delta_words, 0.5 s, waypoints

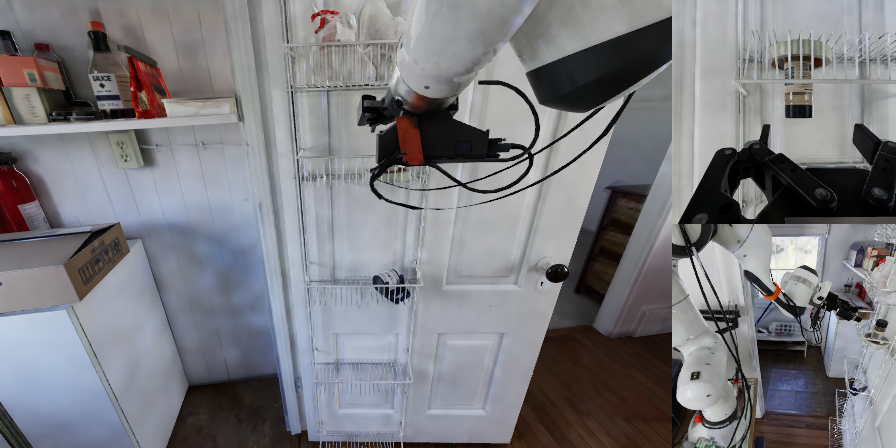R 109 35 545, 1 38 92, -100 0 1, 84. Camera 389, -1 38 93, 100 3 0

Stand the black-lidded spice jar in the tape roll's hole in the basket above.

R right 4 up 4 near 16 tipaway 1 close 1
